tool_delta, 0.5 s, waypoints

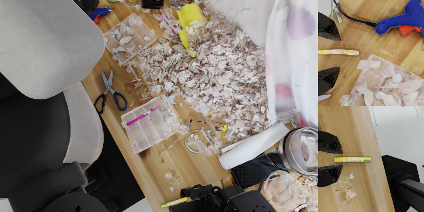R 84 911 -88, -33 94 -9, -26 0 96, 22. L -265 921 449, 1 100 2, 92 0 -39, 55. Camera 943, 0 97 25, 100 0 0

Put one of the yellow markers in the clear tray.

R500500500500500500501 L495496509500500501467
